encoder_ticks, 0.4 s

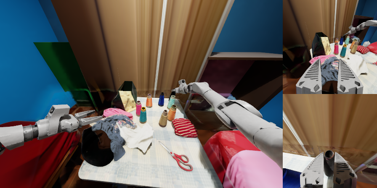R joints 2 -35 -34 -50 44 -37 6, 857 -380 156, 81 6 -58, 7 -100 -1, 44. L joints 91 26 -55 -143 -30 47 -57, 403 313 259, 73 -50 -46, -57 -82 0, 76. Base. Camera 45 26 658, 83 -1 -56, -2 -100 0
2070,1647,1661,1475,2554,1630,2114,44,3078,2344,1421,423,1709,2584,1397,76,0,0,2048

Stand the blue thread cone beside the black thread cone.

2064,1649,1660,1474,2553,1635,2109,77,3078,2344,1421,423,1709,2584,1397,77,0,0,2048
